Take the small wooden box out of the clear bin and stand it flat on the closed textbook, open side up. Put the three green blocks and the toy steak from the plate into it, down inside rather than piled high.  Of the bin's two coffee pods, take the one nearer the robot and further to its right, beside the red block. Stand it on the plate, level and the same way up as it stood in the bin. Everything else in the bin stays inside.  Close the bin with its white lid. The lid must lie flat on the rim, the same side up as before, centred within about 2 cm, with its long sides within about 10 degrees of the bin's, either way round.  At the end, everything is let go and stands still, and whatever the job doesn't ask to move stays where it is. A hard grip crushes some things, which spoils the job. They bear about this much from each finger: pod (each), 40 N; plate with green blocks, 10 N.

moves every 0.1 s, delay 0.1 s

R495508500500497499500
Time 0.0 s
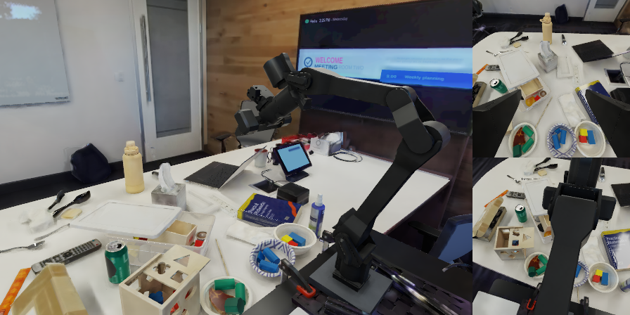C520 R511550444445563555571501571086

R489516499499495499500
R479530498498490498489
R472539498498487497489
R467548497497485496489
R465551497497484496493
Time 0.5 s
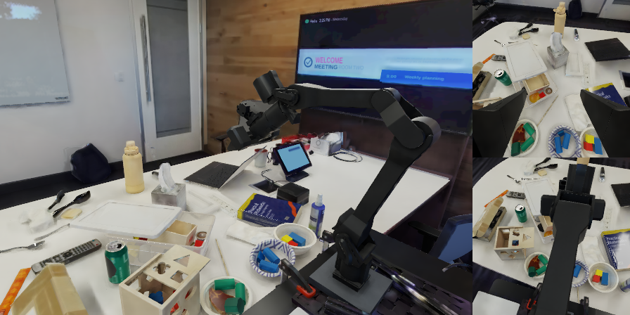C520 R502563443440567544560500580071

R464553497497483497488
R464553497497483497494
R464552497497484498487
R464553497497484498495
R465553498498485499487
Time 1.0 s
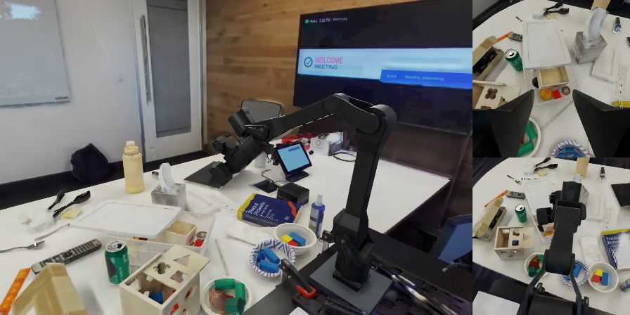C520 R485591441434572522535504594047

R465553498498485499494
R470548499498489500493
R475543500498492500500
R481538501499496500500
R485533501
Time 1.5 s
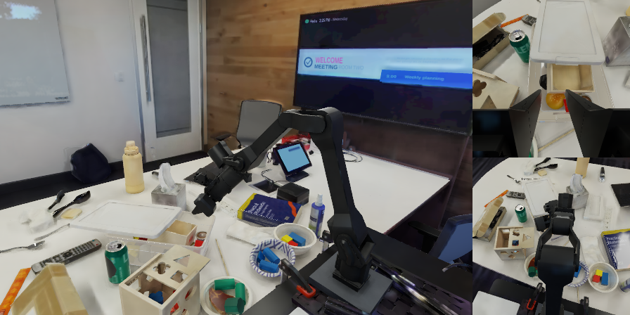C520 R471616440433574505516508598033

R490523501
R493516501
R495509500
R496506500
R498502501
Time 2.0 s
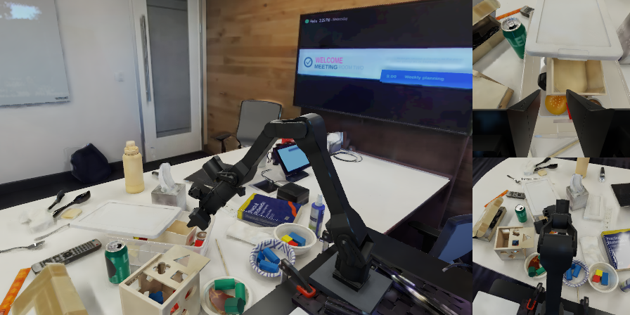C520 R468626440433574505515508599034

hold
R499498501
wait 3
R493506500499499501500
R487513501498499501500
R482519500496499501500
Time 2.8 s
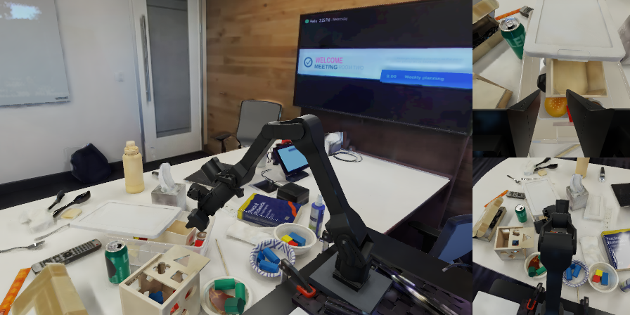C520 R466628440432573504515508599034

R479522501496499502500
R480520501497499502500
R483517500498499501500
R487513499
R490510500
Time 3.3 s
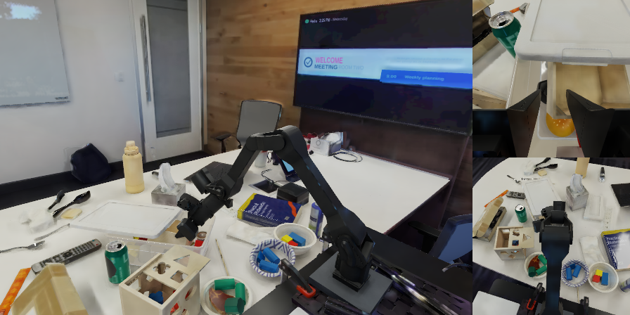C520 R457638441431572500513513598034

R493507500
R495505500
R498502499500500500466
R499501497499500500466
R499501497499500501481
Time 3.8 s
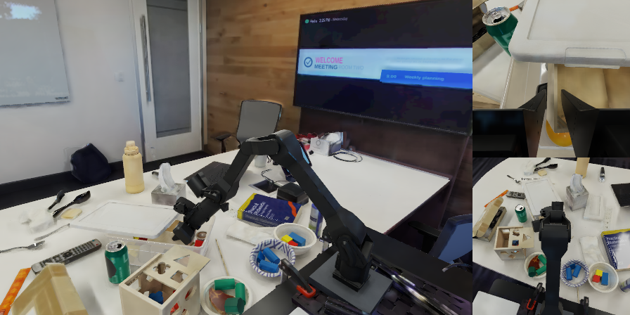C520 R455640440431572499513514598011

R499501497
R500500498
R500500498
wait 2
R499499499502499497498
R497498500503499494498
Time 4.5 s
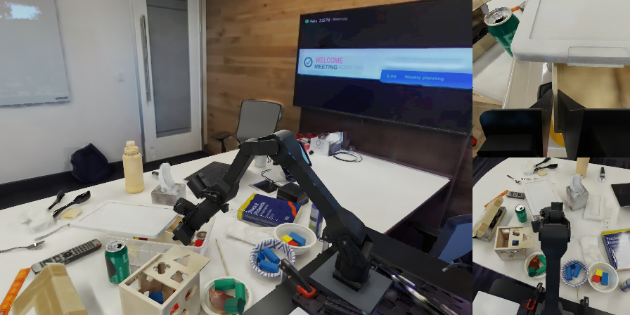C520 R454641440431572499513514598003

R495497500503498493498
R495497500503498493498
R496497501503498493498
R497497501503499493498
R499497500502498493498
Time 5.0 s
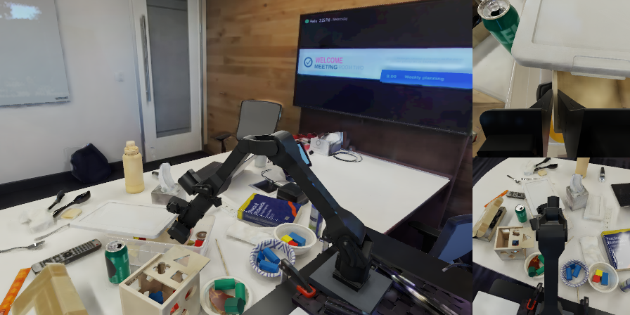C520 R453640440440580500511508599003

R502498500501498493498
R506498499500498493498
R509499499499498493498
R510498498498499492498
R510496498498500492498
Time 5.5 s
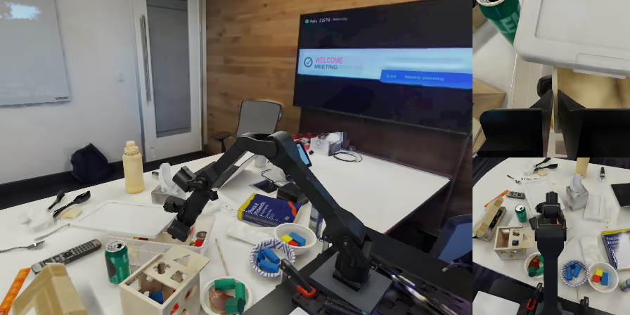C520 R455639439450587498509507599003

R511495498497501492498
R511494497496502491498
R510493496496502490498
R510493497496503490498
R507494496497502490498
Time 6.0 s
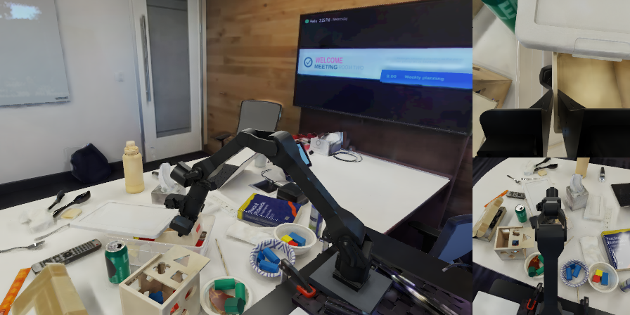C520 R461636438465593494512511599003

R504494497499501490498
R502494498500501489498
R502495498500501489498
R503495498501500489498
R503496497501500489498
